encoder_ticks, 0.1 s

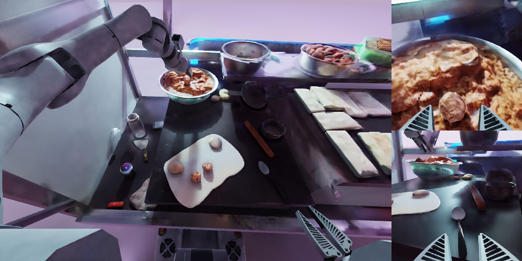R joints -131 -14 21 -100 34 52 43, 153 -326 57, 92 33 -22, 34 -94 0, 35. L joints -23 33 64 -72 -93 55 31, 791 104 176, 64 -19 -74, -30 -95 -1, 55. Base. Head 0 50. Camera 51 23 580, 64 2 -77, 3 -100 0
553,1892,2290,908,2436,2641,2532,35,1789,2418,2777,1224,989,2675,2398,55,0,0,2048,2048,2620

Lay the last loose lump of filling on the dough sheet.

553,1892,2290,908,2436,2641,2532,36,1792,2408,2765,1247,997,2676,2398,56,0,0,2048,2048,2620
